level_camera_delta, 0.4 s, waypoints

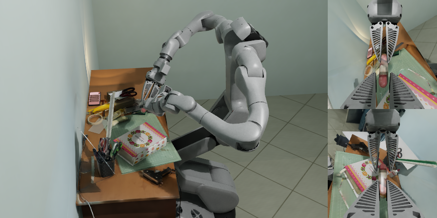R -94 1058 1616, -39 58 -71, -82 -57 -1, 18. L -96 1059 1554, -42 58 70, 82 58 1, 37. Camera 1261, 0 56 83, 100 0 0

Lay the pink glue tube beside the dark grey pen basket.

R500500500500500500482 L500501500500500500463
